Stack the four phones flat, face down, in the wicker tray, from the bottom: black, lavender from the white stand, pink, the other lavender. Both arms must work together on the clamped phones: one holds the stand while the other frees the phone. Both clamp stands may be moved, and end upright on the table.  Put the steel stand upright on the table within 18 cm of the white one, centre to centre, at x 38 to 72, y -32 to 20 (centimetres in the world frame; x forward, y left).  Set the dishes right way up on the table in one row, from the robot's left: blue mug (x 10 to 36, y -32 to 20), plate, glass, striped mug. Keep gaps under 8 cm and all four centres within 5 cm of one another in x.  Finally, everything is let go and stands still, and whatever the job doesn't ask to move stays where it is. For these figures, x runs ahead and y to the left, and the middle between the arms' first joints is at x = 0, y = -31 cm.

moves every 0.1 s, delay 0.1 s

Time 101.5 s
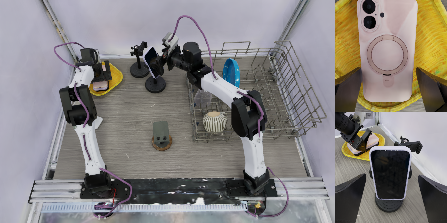C560 R486681425418511557556489582086 L408735435490582557598499518086

hold
R497502503500501500500 L500496497499500500500
R493502506500502500500 L500491494497500499500
R486505509500503500500 L501480493
R481510510499503500500 L501470494
R478515510498503499500 L500465496
R478517511497502499500 L499461498500500500500
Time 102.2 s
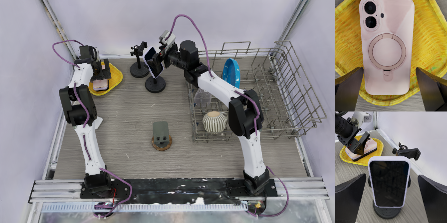C560 R482679427419508558557487582086 L408731435491583555598499518086

R481514512497502499500 L499468500502500500500
R484511512497501499500 L499480499
R489508510497501499500 L500492495
R491507507 L500493496
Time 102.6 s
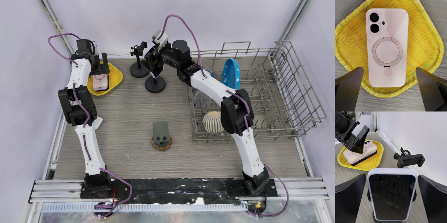C560 R475681431419508558557487581086 L408724436491582556598499518086

R495508503497501499500 L499492498
R497509501497501499500 L499491499
R498511499497501499500 L499492499
R498511500497501499500 L499493499
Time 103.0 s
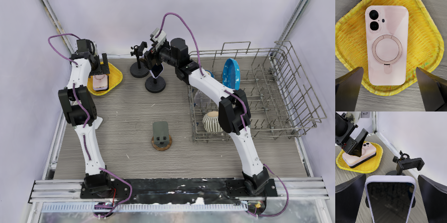C560 R474680432419508558557487581086 L408723436491583556598499518086

R498511500497501499500 L499493499
R498510500497501499500 L498492500
R499510500497500499500 L499493500
R499508500 L499493500
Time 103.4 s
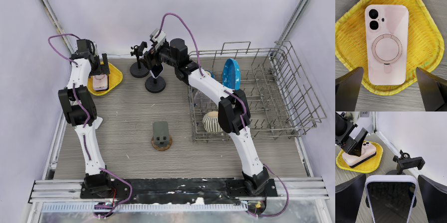C560 R474681432419509559557488581086 L408723435491583555598499518086

R500504500 L500493500
L500493500
R500497500 L500493500
R500497500 L500494500
